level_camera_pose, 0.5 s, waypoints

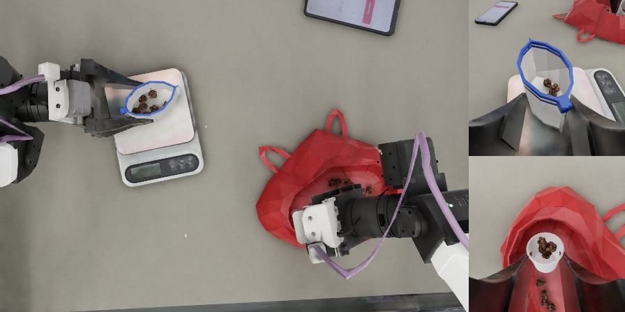R 190 657 -82, -63 76 -14, -19 3 98, 34. L -85 649 96, 100 3 4, 4 0 -100, 49. Camera 706, 9 100 2, 100 -9 0
R547664230437576486481503598034 L479662274600503504504500400049

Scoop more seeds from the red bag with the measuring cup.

R545660229430570486480500598024 L479662274600503504504500400045
